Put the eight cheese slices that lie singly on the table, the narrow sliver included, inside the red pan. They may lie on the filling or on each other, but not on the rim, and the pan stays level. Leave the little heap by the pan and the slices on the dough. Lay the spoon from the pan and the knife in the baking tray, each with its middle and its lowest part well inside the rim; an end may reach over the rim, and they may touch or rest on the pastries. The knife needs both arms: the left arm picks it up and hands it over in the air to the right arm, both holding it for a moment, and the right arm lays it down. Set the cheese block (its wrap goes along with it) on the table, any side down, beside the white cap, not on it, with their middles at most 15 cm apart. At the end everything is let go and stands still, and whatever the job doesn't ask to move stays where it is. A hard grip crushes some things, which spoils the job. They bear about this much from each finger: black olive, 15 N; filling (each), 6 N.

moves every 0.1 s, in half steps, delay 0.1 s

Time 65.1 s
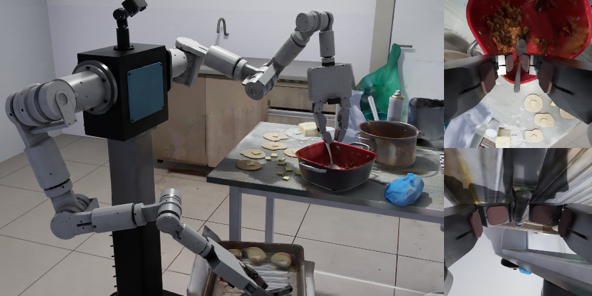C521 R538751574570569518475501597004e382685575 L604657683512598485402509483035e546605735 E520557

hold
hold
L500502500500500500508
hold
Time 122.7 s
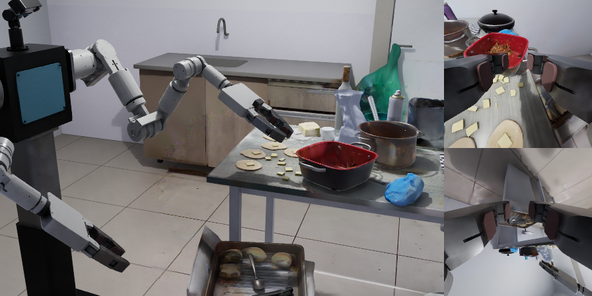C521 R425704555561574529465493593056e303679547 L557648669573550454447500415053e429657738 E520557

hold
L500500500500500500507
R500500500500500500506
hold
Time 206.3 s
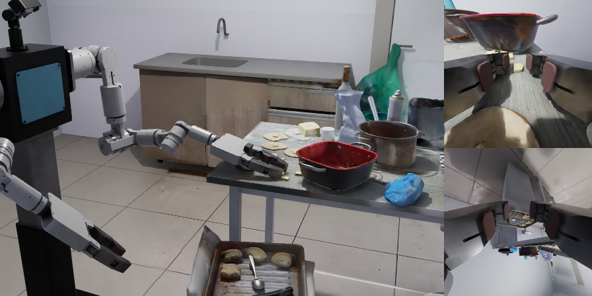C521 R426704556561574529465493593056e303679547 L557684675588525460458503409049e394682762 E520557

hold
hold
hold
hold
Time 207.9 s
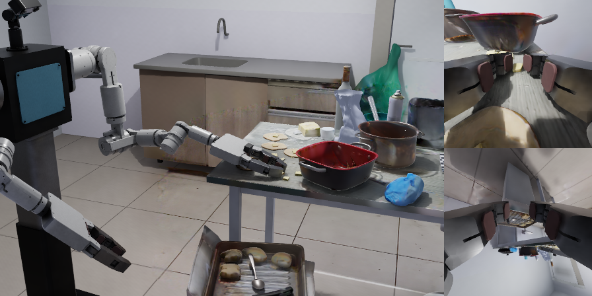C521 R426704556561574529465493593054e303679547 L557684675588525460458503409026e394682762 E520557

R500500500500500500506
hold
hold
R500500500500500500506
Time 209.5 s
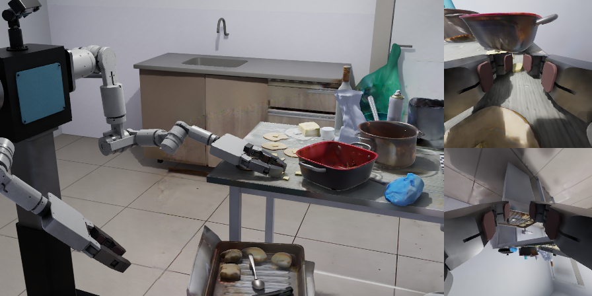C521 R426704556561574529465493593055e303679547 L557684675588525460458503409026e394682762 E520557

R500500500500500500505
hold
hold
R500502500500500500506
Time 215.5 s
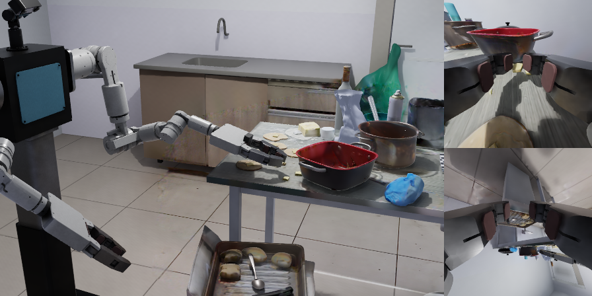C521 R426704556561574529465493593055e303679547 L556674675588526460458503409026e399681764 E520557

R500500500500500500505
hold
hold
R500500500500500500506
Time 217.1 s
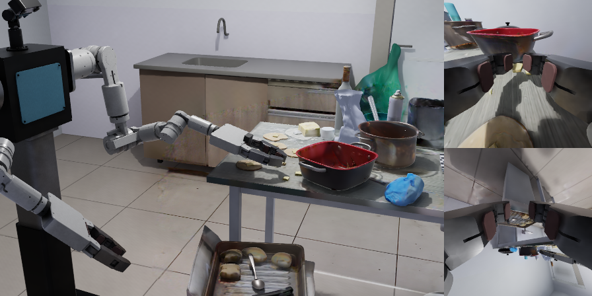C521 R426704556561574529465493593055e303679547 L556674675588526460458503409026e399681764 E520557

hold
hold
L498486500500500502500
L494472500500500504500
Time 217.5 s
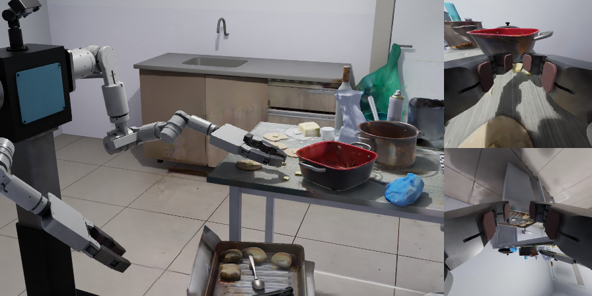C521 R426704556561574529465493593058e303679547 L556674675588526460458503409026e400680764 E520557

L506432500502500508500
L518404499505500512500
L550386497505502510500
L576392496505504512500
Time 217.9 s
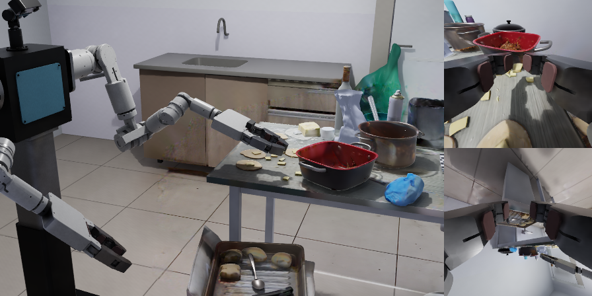C521 R426704556561574529464493593057e304679547 L559661676586534461458502409026e414672763 E520557

L599428488507504512500
R500500500500500500505 L613458479507506510500
L606516468504506508500
L600544464502506504500
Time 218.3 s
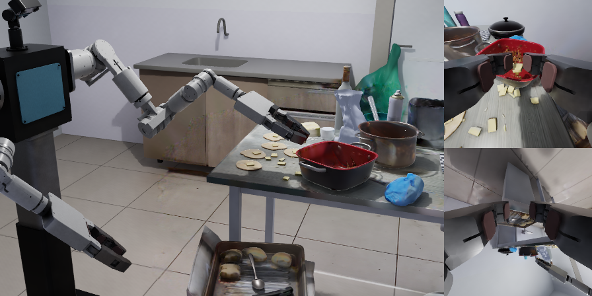C521 R426704556561574529464493593054e304679547 L579651672581543459454502411026e437652759 E520557

R500502500500500500506 L588570461502508506500
L584568461502506506500
L574556466502506504500
R500500500500500500505 L564548468502506504500
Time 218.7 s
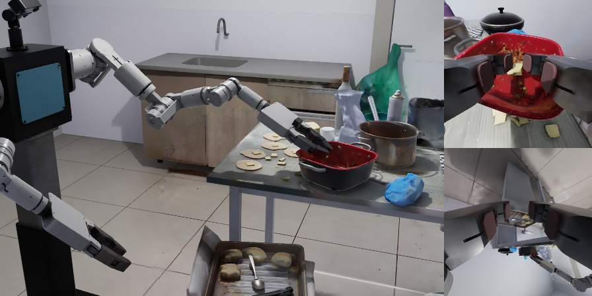C521 R426704556561574529464493593055e304679547 L597665664577547456449502414026e445639753 E520557

L547534479
L531522486502502502500
R500500500500500500506 L515510491
L506500498
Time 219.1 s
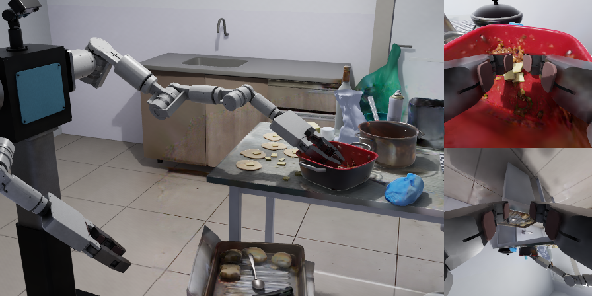C521 R426704556561574529465493593058e303679547 L606672660574549454446503416026e450628746 E520557

hold
hold
hold
hold
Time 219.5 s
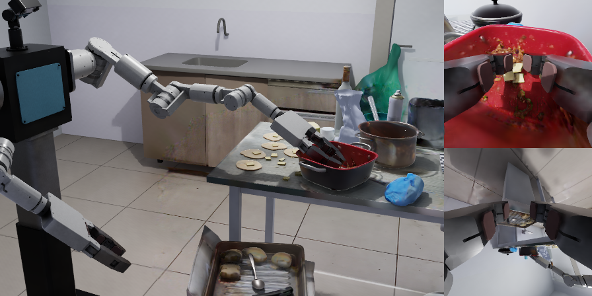C521 R426704556561574529465493593056e303679547 L606672659574549454446503416026e450626745 E520557

hold
hold
hold
hold
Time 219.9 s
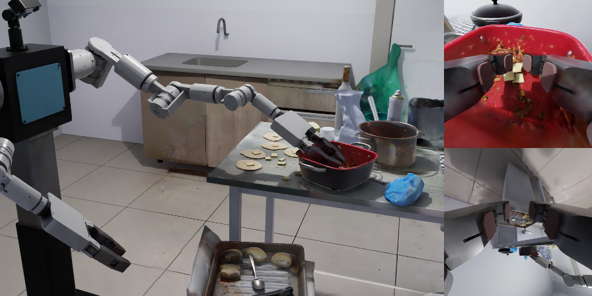C521 R426704556561574529465493593054e303679547 L606672659574549454446503416026e450626745 E520557

hold
hold
hold
R500500500500500500505
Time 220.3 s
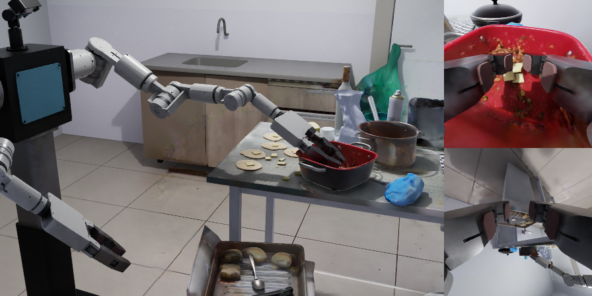C521 R426704556561574529465493593057e303679547 L606672659574549454446503416026e450626745 E520557

R500500500
hold
R500500500500500500505
R500502500
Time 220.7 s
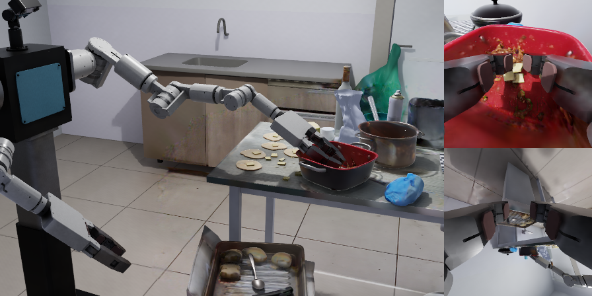C521 R426704556561574529465493593058e303679547 L606672659574549454446503416026e450626745 E520557

hold
R500500500500500500506
hold
hold
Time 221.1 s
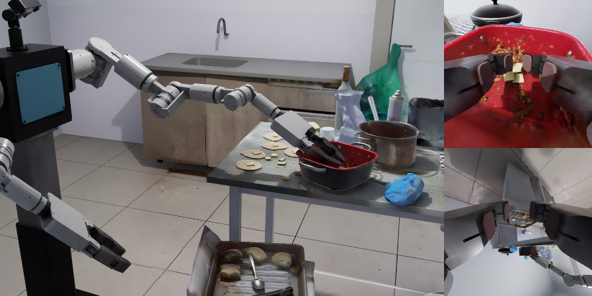C521 R426704556561574529465493593055e303679547 L606672659574549454446503416026e450626745 E520557

R500502500500500500505
hold
hold
hold
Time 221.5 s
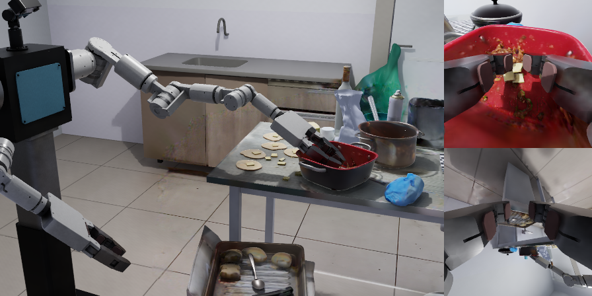C521 R426704556561574529465493593055e303679547 L606672659574549454446503416026e450626745 E520557

hold
hold
hold
hold
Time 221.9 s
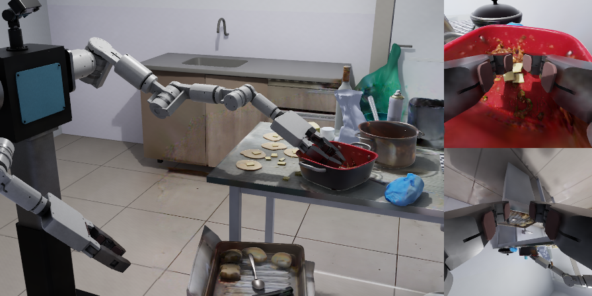C521 R426704556561574529465493593057e303679547 L606672659574549454446503416026e450626745 E520557

hold
hold
R500500500500500500505
hold
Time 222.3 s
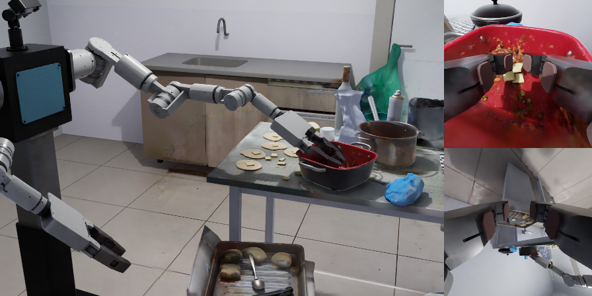C521 R426704556561574529465493593057e303679547 L606672659574549454446503416026e450626745 E520557

hold
R500500500500500500505
hold
hold
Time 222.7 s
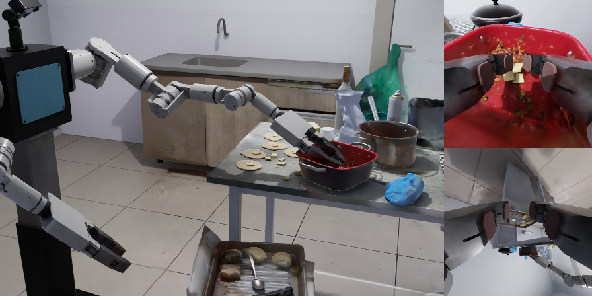C521 R426704556561574529465493593054e303679547 L606672659574549454446503416026e450626745 E520557

R500500500500500500506
hold
hold
R498502500500500502505
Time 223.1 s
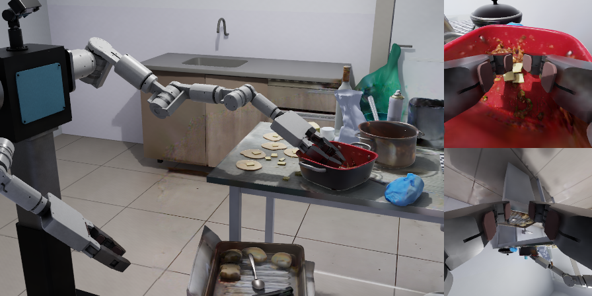C521 R426704556561574529465493593055e303679547 L606672659574549454446503416026e450626745 E520557

hold
hold
hold
hold
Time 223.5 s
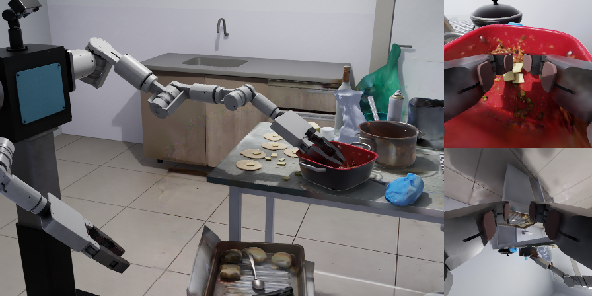C521 R425705556561574529465492593057e303679547 L606672659574549454446503416026e450626745 E520557

hold
hold
hold
hold
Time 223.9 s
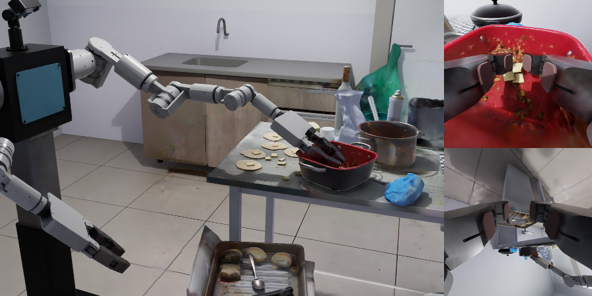C521 R425705556561574529465492593056e303679547 L606672659574549454446503416026e450626745 E520557

hold
R500500500500500500505
hold
hold
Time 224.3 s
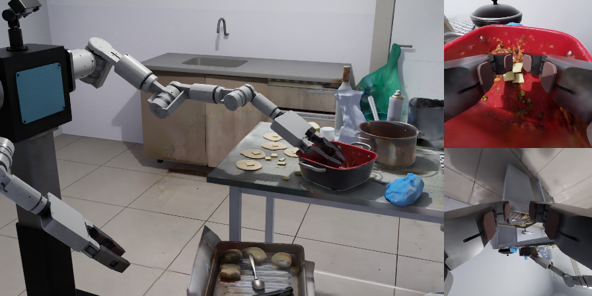C521 R426705556561574529465492593054e303679547 L606672659574549454446503416026e450626745 E520557

R500500500500500500505
L500500500500500500518
L500500500500500500518
R500500500500500500506 L500500500500500500505
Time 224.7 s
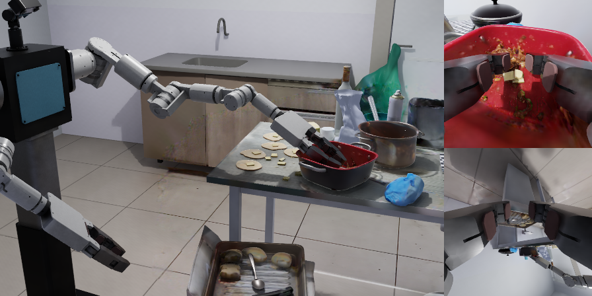C521 R426704556561574529465492593056e303679547 L606672659574549454446503416041e450626745 E520557

L500500500500500500505
hold
R500500500500500500505
L500500500500500500507
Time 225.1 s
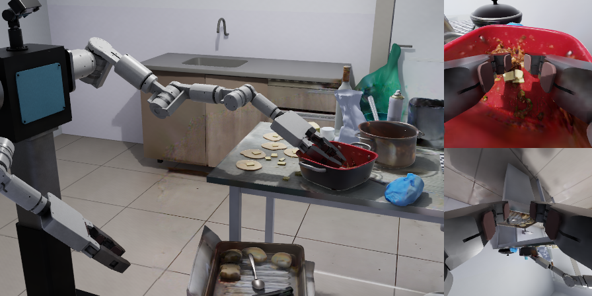C521 R426704556561574529465492593058e303679547 L606672659574549454446503416038e450626745 E520557

hold
hold
L500502500500500500509
hold
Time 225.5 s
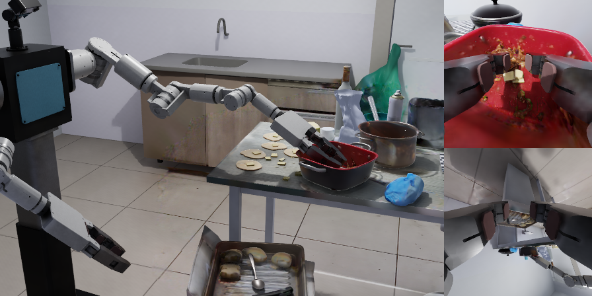C521 R426704556561574529465492593056e304679547 L606672659574549454446503416045e450626745 E520557

hold
L500500500500500500506
L500500500
hold
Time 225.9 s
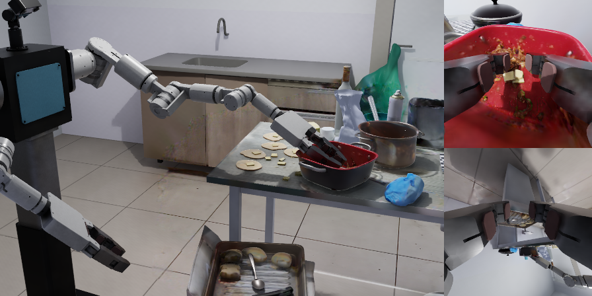C521 R426704556561574529465492593054e304679547 L606672659574549454446503416041e450626745 E520557

R500502500500500500505 L500500500500500500505
hold
hold
R500500500500500500505
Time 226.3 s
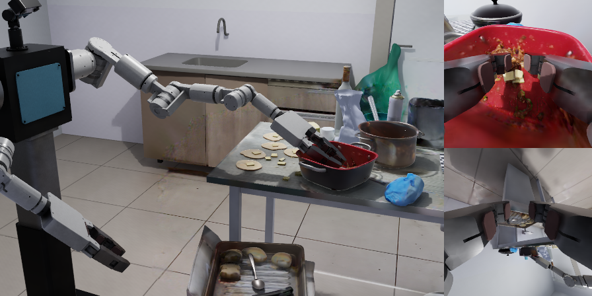C521 R426704556561574529465492593056e304679547 L606672659574549454446503416039e450626745 E520557

L500500500500500500507
hold
R500500502500500500506
R502500500 L500500500500500500509
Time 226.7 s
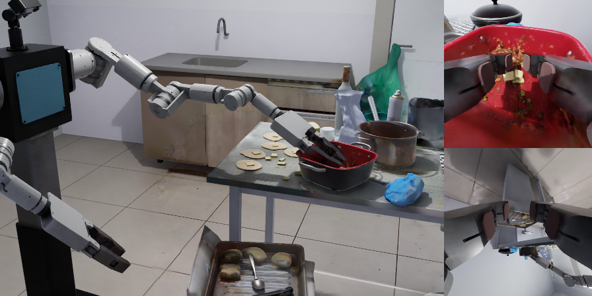C521 R426704556561574529465492593058e304679547 L606672659574549454446503416040e450626745 E520557

hold
R500502500500500500506
L500500500500500500508
hold
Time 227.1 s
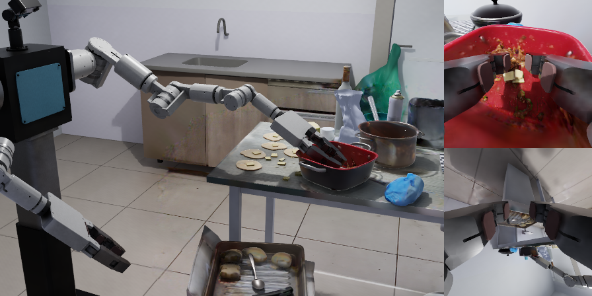C521 R426704556561574529465492593054e304679547 L606672659574549454446503416045e450626745 E520557

R500500500500500500506
L500500500500500500506
hold
hold
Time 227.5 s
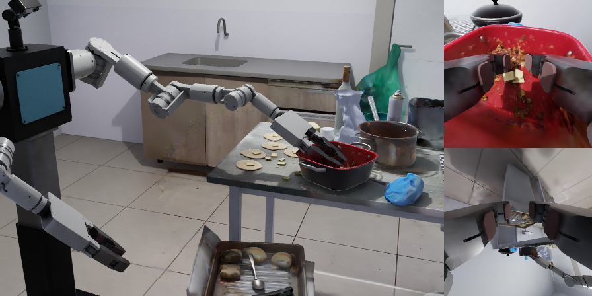C521 R426704556561574529465492593055e304679547 L606672659574549454446503416042e450626745 E520557

hold
L500500500500500500507
hold
hold
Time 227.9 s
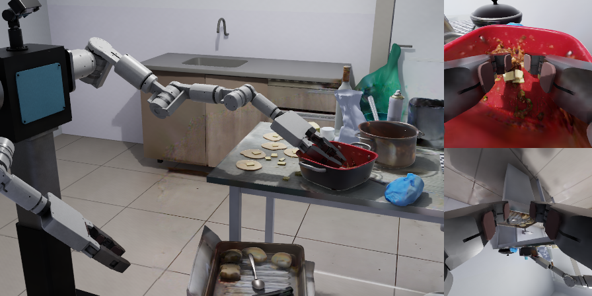C521 R426704556561574529465492593058e304679547 L606672659574549454446503416038e450626745 E520557

L500502500500500500509
hold
hold
L500500500500500500508
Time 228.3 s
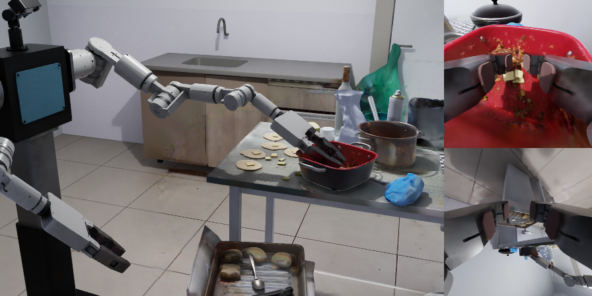C521 R426704556561574529465492593056e304679547 L606672659574549454446503416041e450626745 E520557

hold
hold
L500500500500500500507
L490494505500498498500
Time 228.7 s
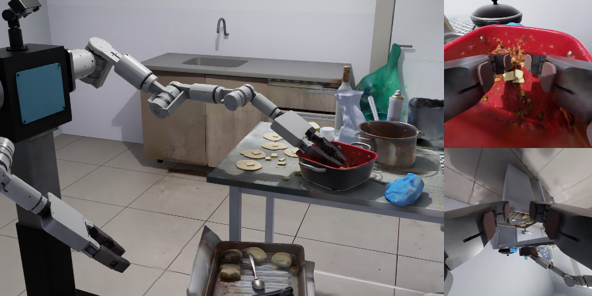C521 R426704556561574529465492593054e304679547 L606672659574549454446503416044e450627746 E520557

R500500500500500500505 L479486511
L459480519498496498500
L445468525498494498506
R500502500500500500506 L432462530498494498500
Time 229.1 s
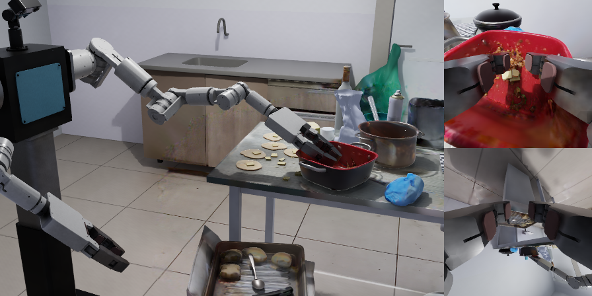C521 R425704555561574529465492593055e303679547 L600667660576547455448503415043e447636749 E520557

L424454535498492496500
L414448538498492494509
R500500500500500500505 L408448540498492496500
L404450534498490494500
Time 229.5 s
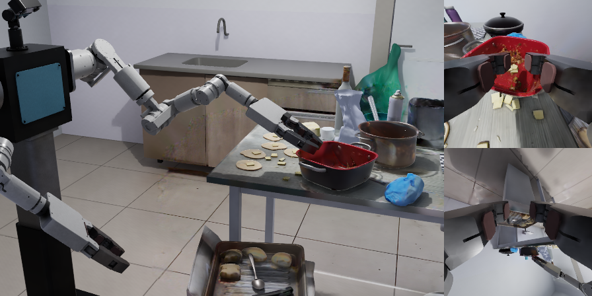C521 R425704555561574529465492593058e303679547 L583656667580545459453503412039e439650755 E520557

L398454529497490492510
L397502493493494490507
L405538462493494486506
L429588450493496486509
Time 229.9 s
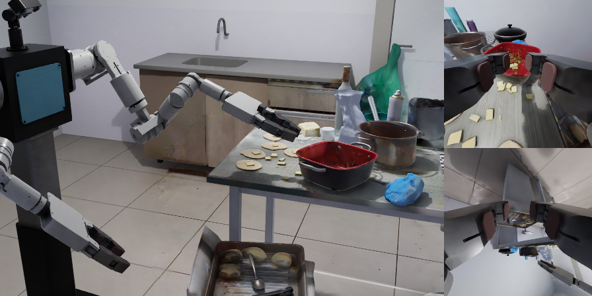C521 R425704556561574529465492593056e303679547 L564650672586537464460503408046e426663756 E520557

L453606451493500486511
L486620475498500492500
L515610491498500494500
L520576503500500496507
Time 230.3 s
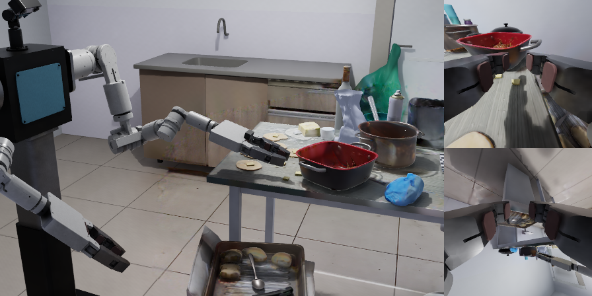C521 R426704556561574529465492593054e303679547 L557669663589527463461503408053e406677755 E520557

R500500500500500500505 L512550503
L504524502
L502506500498498500508e491502491
R500500500500500500505
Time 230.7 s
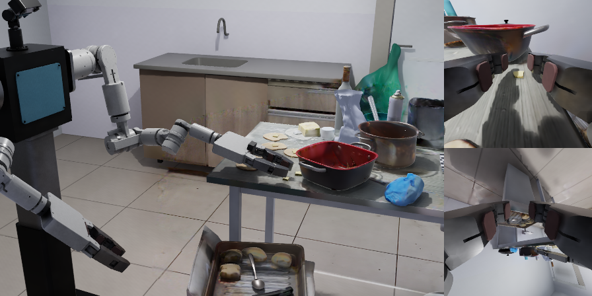C521 R426704556561574529465492593056e304679547 L560678664589526463461503408056e403679755 E520557

hold
L500500500500500500505
R500500500500500500506
hold
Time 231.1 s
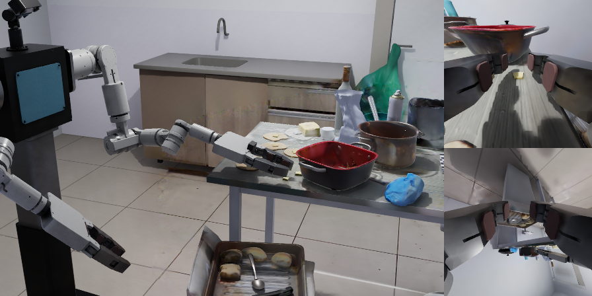C521 R426704556561574529465492593058e304679547 L560677664590525464462503408053e402679754 E520557

hold
R500500500500500500506 L500502500500500500507
hold
hold
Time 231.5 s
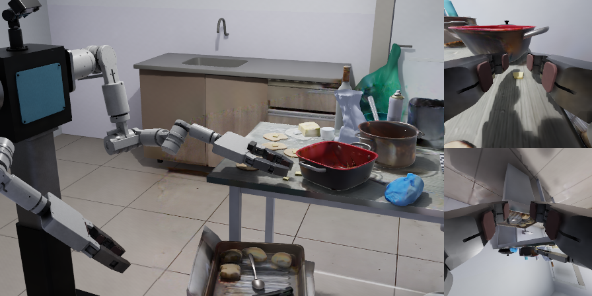C521 R426704556561574529465492593056e304679547 L560678664590525464462503408050e402679754 E520557

L500500500500500500508
hold
hold
L500500500500500500505
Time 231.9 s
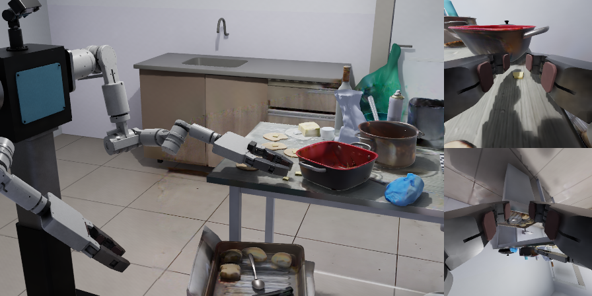C521 R426704556561574529465492593055e304679547 L560678664590525464462503408050e402679754 E520557

L500500500500500500505
hold
hold
L500500502500500500507
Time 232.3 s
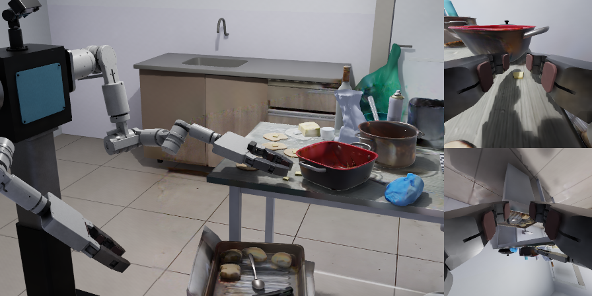C521 R426704556561574529465492593057e304679547 L560678664590525464462503408053e402679754 E520557

L500502500
L500500500
L500500500500500500509
hold
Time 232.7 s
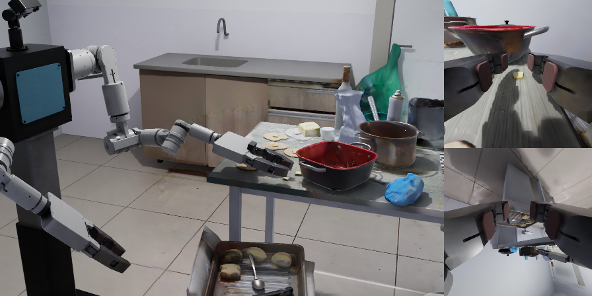C521 R426704556561574529465492593057e304679547 L560678664590525464462503408056e402679754 E520557

hold
L500500500500500500507
hold
hold
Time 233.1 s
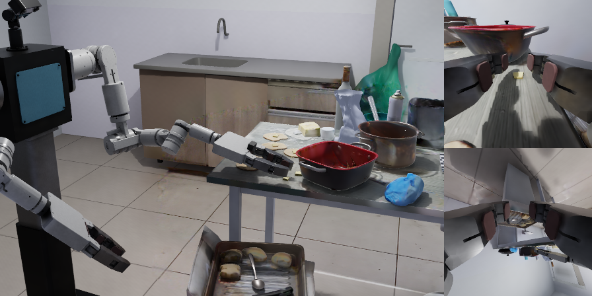C521 R426704556561574529465492593055e304679547 L560678664590525464462503408052e402679754 E520557

R500502500500500500505 L500500500500500500506
L500500500500500500505
hold
R500500500500500500506
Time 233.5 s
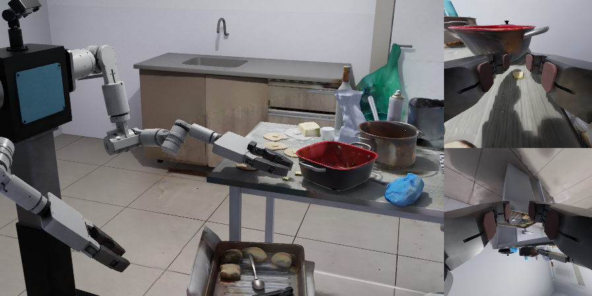C521 R426704556561574529465492593055e304679547 L560678664590525464462503408049e402679754 E520557

L498502500500500500507
hold
R500500500500500498506
L500500500500500500508
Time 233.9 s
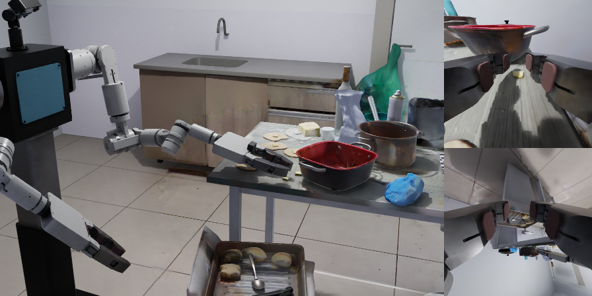C521 R426704556561574529465493593058e304679547 L560678664590526464462503408052e402679754 E520557

hold
R500502500500500500505
L500500500500500500508
hold
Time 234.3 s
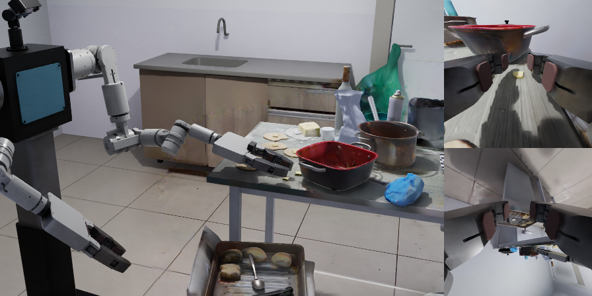C521 R426704556561574529465493593055e303679547 L560678664590526464462503408056e402679754 E520557

R500500500500500500505
L500500500500500500506
hold
hold
